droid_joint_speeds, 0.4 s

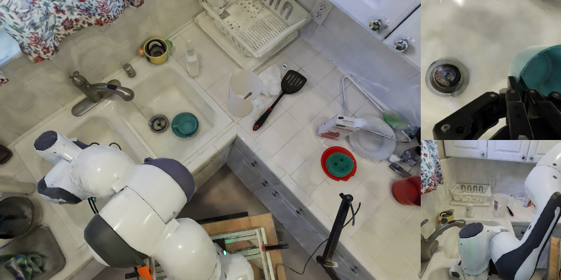R joints 9 31 36 -117 -13 139 -5, 390 426 36, -18 9 -98, -85 49 20, 5. Camera 198 -41 1003, 28 -5 -96, -15 -99 0

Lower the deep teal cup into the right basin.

[-0.45, -0.26, 0.01, -0.04, 0.23, -0.20, -0.58, 1.00]
